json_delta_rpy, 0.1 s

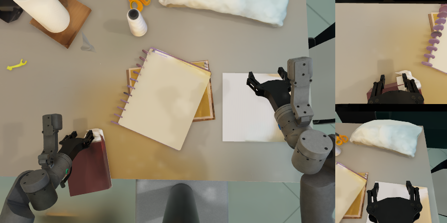R 460 -229 157, 78 12 -62, 14 -99 -1, 72. L 301 311 33, 52 -6 -85, 7 -99 11, 47. Camera 295 -4 861, 9 5 -99, 0 -100 -5

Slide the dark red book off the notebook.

{"left": {"position": {"x": -2.4, "y": -0.3, "z": 0.0}, "grip": 0.64}}
